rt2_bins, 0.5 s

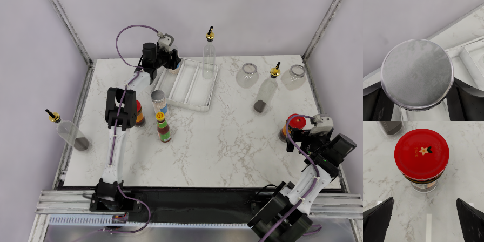R 230 -400 110, 89 4 -46, 4 -100 0, 84. L 678 101 97, 78 -56 -26, -59 -81 0, 59. Camera -174 0 949, 49 6 -87, 2 -100 -5

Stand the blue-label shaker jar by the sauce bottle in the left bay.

0 128 128 128 128 128 128 1 129 127 138 127 125 127 30
